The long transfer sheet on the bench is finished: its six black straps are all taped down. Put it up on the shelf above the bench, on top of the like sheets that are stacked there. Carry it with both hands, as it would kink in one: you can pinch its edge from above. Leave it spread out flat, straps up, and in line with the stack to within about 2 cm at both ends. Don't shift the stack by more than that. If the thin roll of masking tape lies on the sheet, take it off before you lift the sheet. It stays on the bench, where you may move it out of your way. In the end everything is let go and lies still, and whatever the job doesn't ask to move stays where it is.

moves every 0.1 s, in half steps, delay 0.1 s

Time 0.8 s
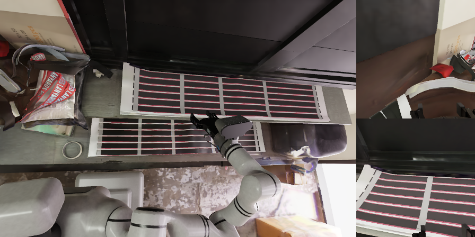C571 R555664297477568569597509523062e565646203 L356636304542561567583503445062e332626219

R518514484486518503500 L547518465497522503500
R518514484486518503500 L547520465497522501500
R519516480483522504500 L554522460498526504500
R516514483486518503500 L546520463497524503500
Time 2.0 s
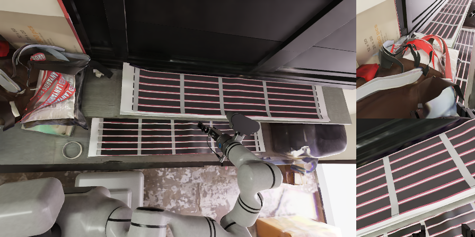C571 R564673287495586550595521475062e569634204 L386647282565567536546503411062e333631220

R517510485488518504500 L543516464497522503500
R517510485485518505500 L545516465497522503500
R519512482482522506500 L554520460498526504500
R517510485486518503500 L547518465499524502500
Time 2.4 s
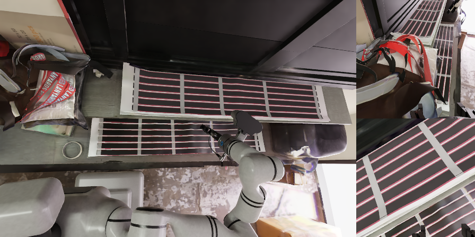C571 R568676283498591541589521459062e570631206 L395651275569569524531502405062e333631221

R516514487488520504500 L546520467499524502500e502502510
R517518485488524504500 L554526464497524503500e504502512
R514514486490518502500 L545520471499518502500
R515522489494518500500 L543528479500516500500
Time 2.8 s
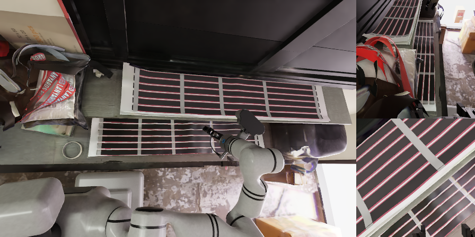C571 R571679280500595533581519444062e570628208 L405655268570570511515500401062e334633223

R517534490495524496500 L549542481499514502500
R512530492497518497500 L543536485499510502500
R511536494500518494490 L537540494500506500490
R515546495504522491490 L539552499501502498490
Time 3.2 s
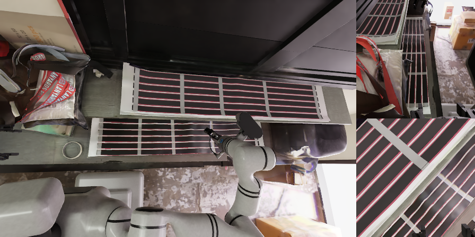C571 R574684279507595529572516432061e570630208 L413663265570571505508500400061e336638226

R510548496504520491493 L539552499501502498493
R510546496506520490492 L538554498500500500492
R512550498507522488493 L539558501500498500493
R510550496506520490500 L539554501
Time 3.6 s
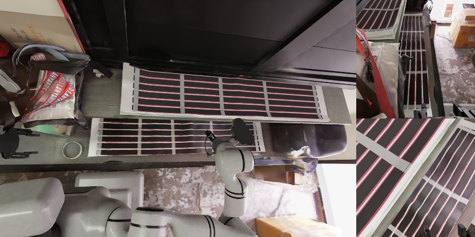C571 R577694278519593531561513422049e568637205 L420674265569572505507500400048e339645226

R510548498506520490493 L540554502501500498493
R510550496506522490493 L542558503501500498494
R507548499506520490495 L539554499
R509548499506520490493 L541552500501498498493
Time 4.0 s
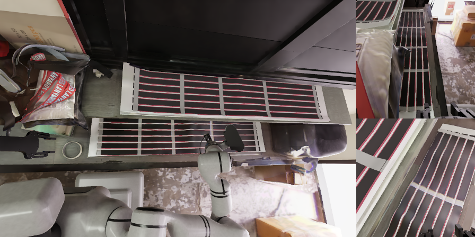C571 R580704277532590531549512414040e565646203 L427686265569572505508500400041e344654225

R511548500506520490494 L543556501500498500494
R509546499506518492500 L541554500
R511544500504516491500 L543552501
R516546498501516492500 L545556501
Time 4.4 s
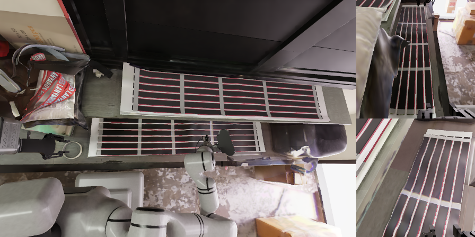C571 R583713276543586529537512408034e560654203 L435698265568573506508500400035e349661223

R517546496503516493500 L548554500
R519544495501514492500 L548554499
R522544494499510493500 L550554499
R524540495498510495500e499504508 L550554499500500500500
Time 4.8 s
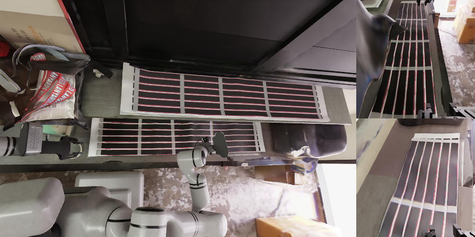C571 R587722275551583524528511405034e556660204 L443710265568573506508500400035e356668222

R515526495499506497500e510492508 L533532499
R520522498498506495500 L535532499
R526530494497508492500 L541546500
R525540493496510494500 L550556495498502499500
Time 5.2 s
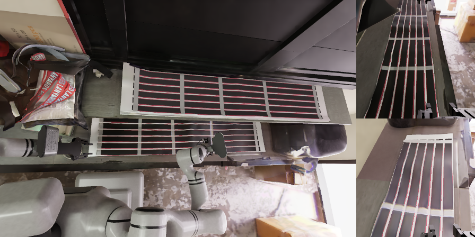C571 R591728274555581520523508403034e556660206 L451719265568573506508501400035e362672221

R514526497497506497500e513488516 L533534499
R516524498497506497500e518482519 L535534499
R529526497497506492500 L543546501
R531536493497508492500 L552554496500502500500
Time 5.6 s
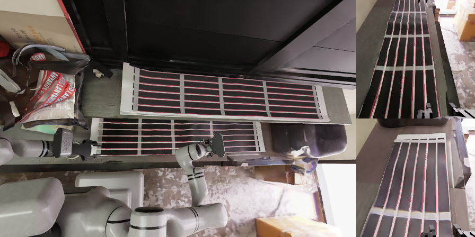C571 R595734272558580515518505402034e556660209 L458728264568573505507500400035e368676220

R514526497499506497500e507492518 L533534499e511502515
R514526497499506497500e511488524 L535534499e507498520
R527526498497506492500 L537546505
R528532496497508492500 L541550500499502502500
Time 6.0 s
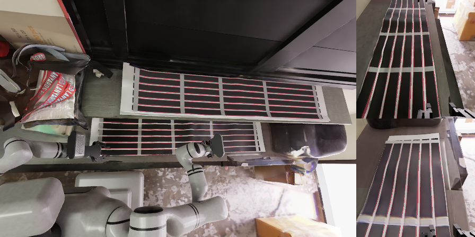C571 R600741271562578510512503401034e557660213 L465737264568573504506500400035e372677222

R513526499499506497500e504494528 L535532499
R510520498499504497500e511486526 L529526499e508496523
R517512501498502495500 L524526499e503494525
R514512502500504496500 L518524503
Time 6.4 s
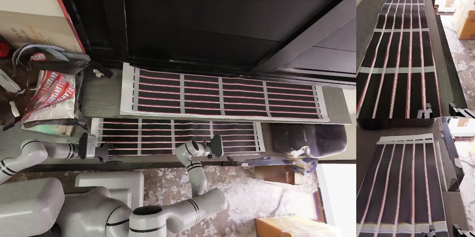C571 R603746269565576506508501400034e557660218 L472744263568574503505499400035e376678224

R508514501 L516520502
R504512500498502499500e510484524 L516514498
R504510500e514478528 L513512499e496490524
R510500506 L511510500e494488530
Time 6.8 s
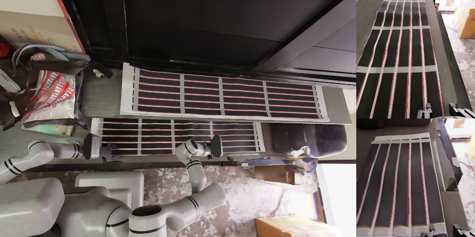C571 R605749268566575504506500400034e557659221 L475748263568574503506499400035e378678226

R509502504501502498500 L504508506503502503500
R504506500 L505510504
R502508501e504488521 L509508499
R504506502499500497500e508484523 L509508499e499492519
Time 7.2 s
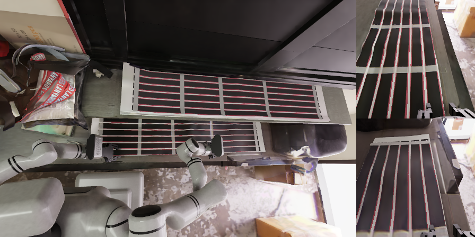C571 R606750269566575503505500400034e557658223 L476750263567575503505500400035e378676230

R507496505 L506504500e494490519
R501496507 L498500506
L498500504
hold
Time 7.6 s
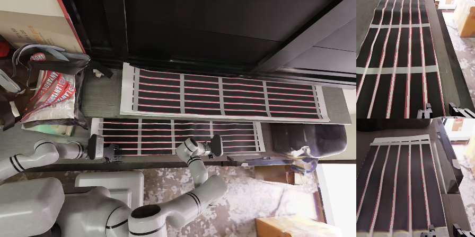C571 R607750269567574503505500400034e558656226 L477751263567575503505500400035e377676232

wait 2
R500506494 L500504494
R503512488 L503510488
R506516485501498503500 L505514487
R504514486e507490499 L506512490e499496508
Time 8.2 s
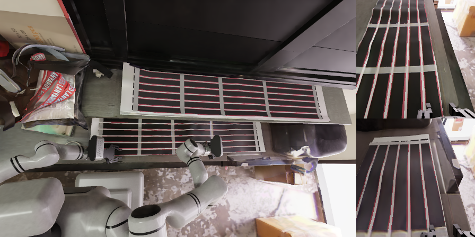C571 R607751268567574503505500400034e558656226 L477752262567575503505500400035e377676232

R506508490e507488509 L505510493e496492514
R506510500 L502510501
R506514500 L502514501
R502516496500498500500 L502516496
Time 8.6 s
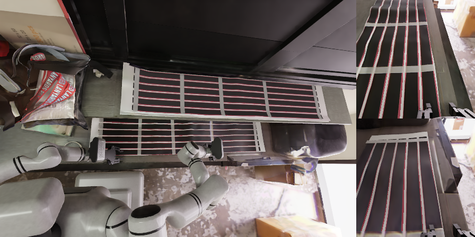C571 R609753267567574504505500400034e559655226 L479753261567574504505500400035e378675233

R493514495499498502466 L496512494499500502466
R487510495498500504467e504490510 L488508493498502504466e489490515
R485508489498500504479e505486513 L487506490497502503479e488486519
R489506495499500502492 L489504500499502502492
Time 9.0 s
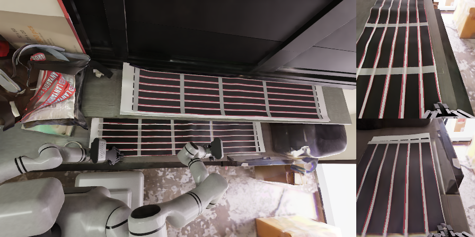C571 R609754266568574505506500400009e559655227 L480754260567574503505500400009e378675234

R492506499499500502492 L493504501502500501492
R494506500501500503492 L497506501502500501492
R494506500 L497506501e498494510
R494506500e502494505 L495504502e498494510
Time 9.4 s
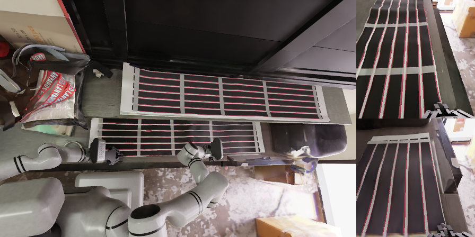C571 R609754266568574504506500400009e559654228 L479754260568574503505500400009e377674235

R491504501e501496507 L491502501
R491504501 L489500500
R500500500500500500492 L500500500
R500500500 L500500500
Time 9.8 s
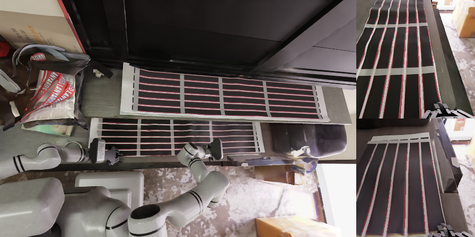C571 R608754266567574505506501400009e560653228 L479754260567574503504500400009e376673236

hold
hold
hold
hold
hold
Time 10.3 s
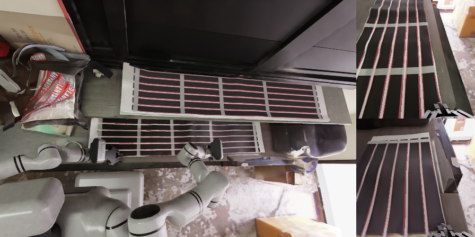C571 R608754266567574505506501400009e560653228 L479754260567574503504500400009e377673236

hold
R502488501499502502492 L497488501
R503476499 L495476502
R506444500500504500492 L498448506
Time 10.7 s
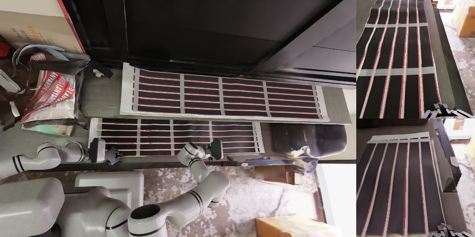C571 R608753266567575504506500400009e561651228 L479752260567574503505500400009e376673237

R507422499 L498426506
R512396498 L501402507503504499492
R511384494499504497492 L500390506e479466539
R512378496 L501384509
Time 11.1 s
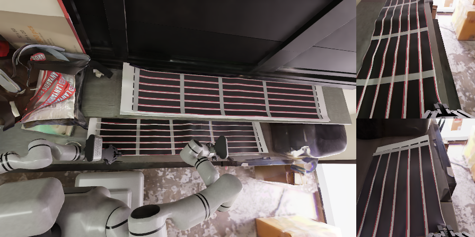C571 R607737266566575503504500400009e566641226 L478737261567574502505499400009e372669240

R512378496 L499386508503506499492
R512388496e516430476 L499396502
R510398498e509440478 L500406500
R508420497 L499428502
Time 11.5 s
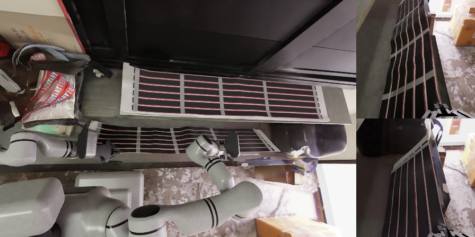C571 R608715266566575502503500400009e570626224 L478715262568574502504499400009e370662248

R507432503 L500440506
R507452514 L497460512
R507464520 L498472516
R504470521 L497480518
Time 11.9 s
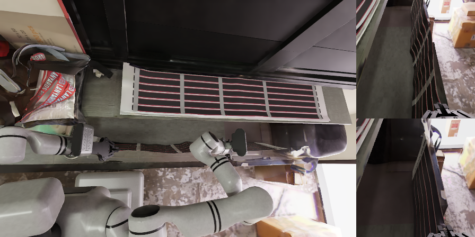C571 R608705267566575502503500400009e570619223 L478703264568573502503500400009e370656254

R505470519 L499480519e507490509
R507460514 L500470511e508488512
R508450508 L499462502
R507428503 L501438498
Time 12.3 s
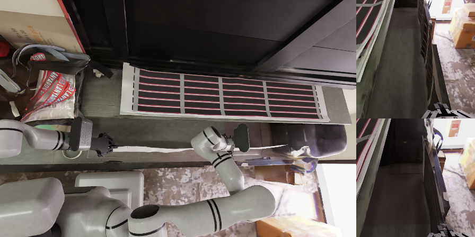C571 R607699270566575502503500400009e570615225 L478698267568574502503500400009e371653257

R507412503 L500422500
R508394501e492440484 L500404500
R508386497e488436482 L498396499
R509382495502502496492 L498390499506502502492
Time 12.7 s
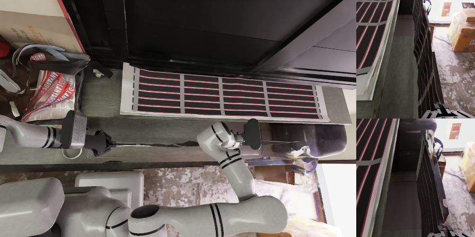C571 R607682271566575502504500400009e568604222 L478681267568573501503499400009e373643263

R509380495503502497492 L500388500508502501492
R513378495510502498492 L502388501513502501492
R516380494514504497492 L504390502516500502492
R525384491517504496492e478462449 L514390504521500502492
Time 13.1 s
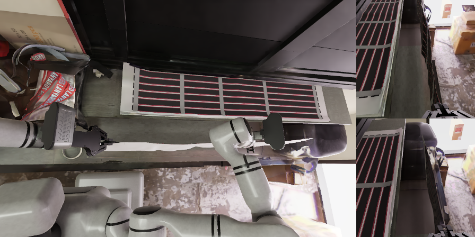C571 R607659272565576507504506400009e564590216 L478659267568574505503504400009e377626268

R536392487517504496492e507516457 L523392507523502501492
R548408483518508499492 L532398511525502502492e552412500
R549412497522508500492 L535406515525500502492
R553414509524504499492 L541418517525500502492
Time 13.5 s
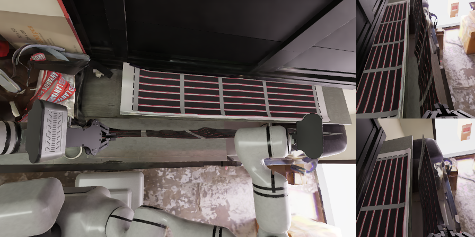C571 R613638273566573518504520402009e563588209 L483637269568572516503519402009e385607269

R554422512524504499492 L542424520525500502492
R554436512522504500492 L544438519523500503492
R554444516520504500492 L544450519520500504492
R540462513514504497492 L531470513514498504492
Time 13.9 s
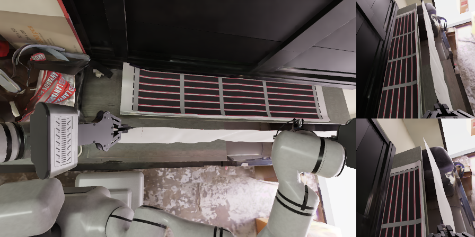C571 R622624277565571528503535406009e564590208 L492622273568568527503535406009e395595267

R526478506508502497492 L517490507506498502492
R519488501 L508498506504500502492
R517488501503502499492 L508500506
R517488501503502497492 L507500503504500502492
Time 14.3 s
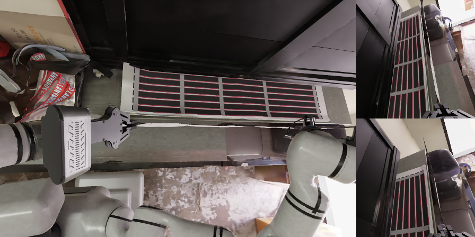C571 R626621278565569531502539408009e564590208 L496619274567567531503540408009e399592265

R516488502 L507500505
R515488500503500497492 L507500505
R512490498 L503502503
R508494497 L499502502
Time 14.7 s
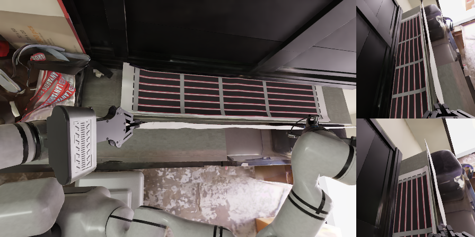C571 R628620279565568533503541409009e564590208 L498618275567567532503541409009e400591265

R509496495 L497504501
R506494496 L497504501
R506494496 L497504501
R506494496 L497504501
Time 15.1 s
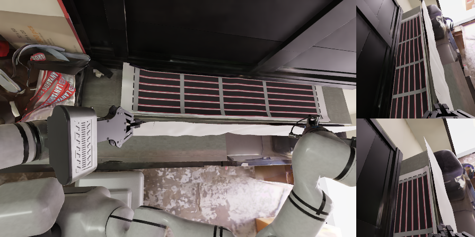C571 R628620279565568533503542409009e564590208 L498618275567567532503541409009e401591265

R506494496 L497504501
R506494496 L497504501
R506494496 L497506501
R506496496 L497504501
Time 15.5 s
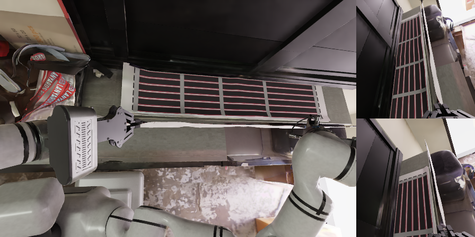C571 R628619279565568533503542409009e564590208 L498618275567567532503541409009e401591265

R505496498 L497504501
R505496498 L497504501
R505496498 L497504503
R505498498 L497504503
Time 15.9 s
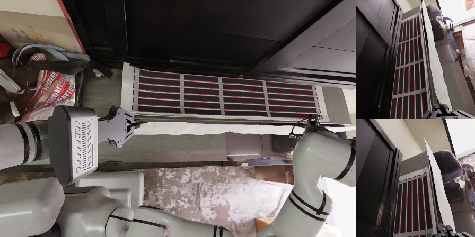C571 R629619279565568533503542409009e564590208 L499618275567567532503541409009e401591265

R503498497 L497504503
R503498497 L497504501
R503498497 L497504501
R503498497 L497504501
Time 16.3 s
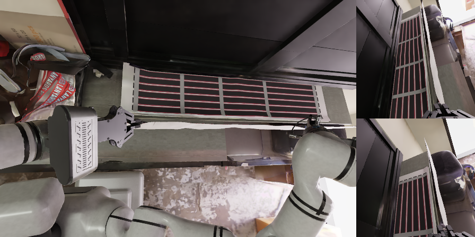C571 R629619279565568533503542409009e564590208 L499618275567567532502541409009e401591265

R503498497 L497504503
R503498497 L497504503
R503498497 L497504501
R503498497 L497504501
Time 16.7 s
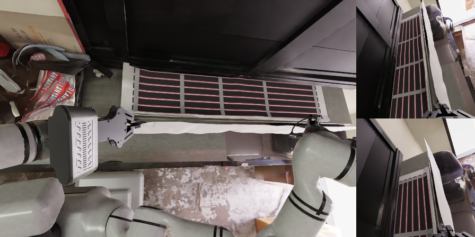C571 R629619279566568533503542409009e564590208 L499618275567567532502541409009e401591265

R503498497 L497504501
R503498497 L497504503
R503498497 L497504503
R503498497 L497504501
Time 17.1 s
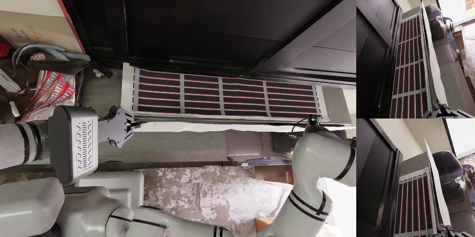C571 R629619279566568533503542409009e564590208 L499618275567567532502541409009e401591265

R503498497 L497504501
R503498497 L497504503
R503498497 L497504503
R503498497 L497504501
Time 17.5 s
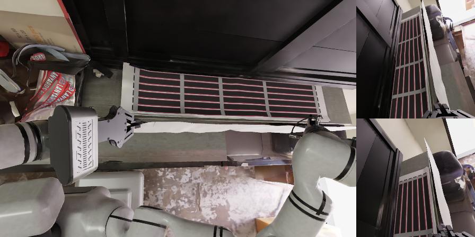C571 R629619279566568533503542409009e564590208 L499618275567567532502541409009e401591265

R503498497 L497504501
R503498497 L497504503
R503498497 L497504503
R503498497 L497504501
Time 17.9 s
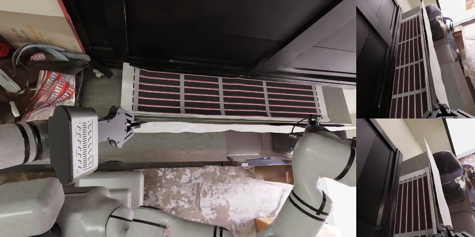C571 R629619279566568533503542409009e564590208 L499618275567567532502541409009e401591265

R503498497 L497504501
R510496502503504499492 L504508512505498504492
R516492509505506498492 L510512522507498505492
R524492532512502498492 L519512538511500505492
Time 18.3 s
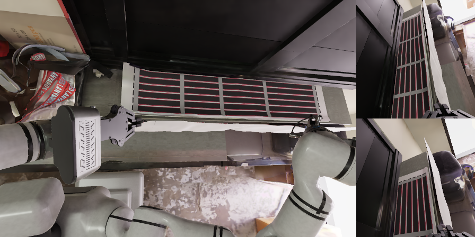C571 R630619279566568533502542409009e564590209 L499618276567567534503543410009e402591265

R527496550515500500492 L521510554514500504492
R530498563518500499492 L523510564514498502492
R530494569520500498492 L524510567517498501492
R524492558516500498492 L518508555513498501492
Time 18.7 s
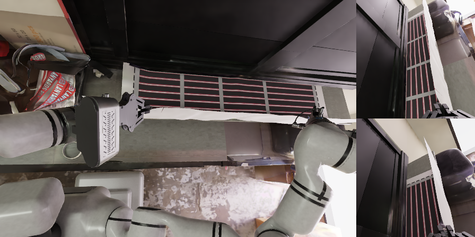C571 R635620289566564539501551414009e564589212 L505619287566563540501553415009e405593265

R524492556516500498492 L517508557513498501492
R527492565520500500492 L522510568516498502492
R528496568520500500492 L522512572516498502492
R527498570520500500492 L520512571516498502492
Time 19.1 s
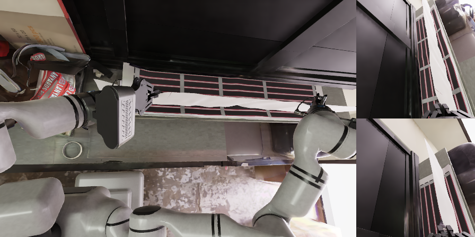C571 R640620301566559546501561420009e565592219 L510620298566558547501562422009e407596266

R529500571520500498492 L519512573517498501492
R529502571520500500492 L520514576517498501492
R517502542513500501492 L510512550510498502492
R516502544513500499492 L508512549510496502492
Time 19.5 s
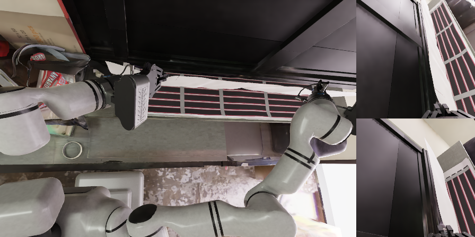C571 R645621314566553553501570429009e566598228 L515621311566552553501571430009e411599266

R524502556516502498492 L512510564514498502492
R524508562517502501492 L515514573516498502492
R520508565517500501492 L511514576517496501492
R522508568520500500492 L509516577519498501492
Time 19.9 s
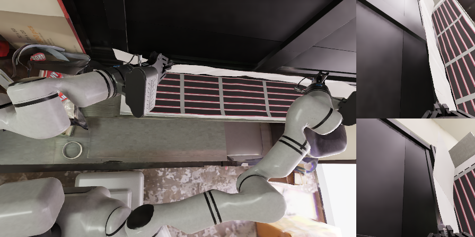C571 R649622325566547558501578437009e564603237 L519622322566546559500578438009e413602266

R515508552515502500492 L502516562513498501492
R507512546513502501492 L497518559511496500492
R506516548514502502492 L494516567514496502492
R503520540512502503492 L486520559512496503492
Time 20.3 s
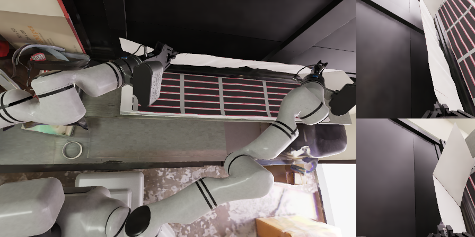C571 R652622336567539563502584446009e560605248 L522623332568539562500584447009e416606266

R497530527507502505492 L480530548507494505492
R497538501493500506492 L478540521496494505492
R499546482484500506492 L478546501484494506492
R498550454473502508492 L479552474474494506492
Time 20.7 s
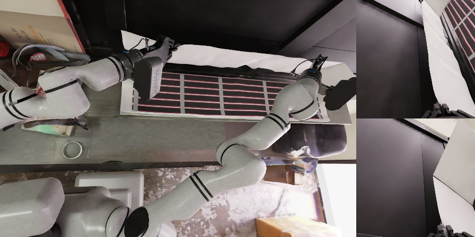C571 R652621341568533565504587451009e556605253 L523622337569534564502587451009e416608267

R498554432466502509492 L479556452466494508492
R498556417462502508492 L480558439466494509492
R498554410465502507492 L479554437466494509492
R501550420470504505492 L480546448472496510492
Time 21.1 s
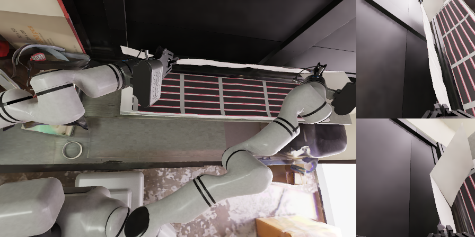C571 R651624331567546559503577436009e558603248 L523627326569546557503576435009e416606266

R506550418468504504492 L482540449473496508492
R503528430471500501492 L486530444472496504492e504504500
R506518429474502500492 L492522442475498503492e504506500
R506520429473502497492 L496532442475500503492
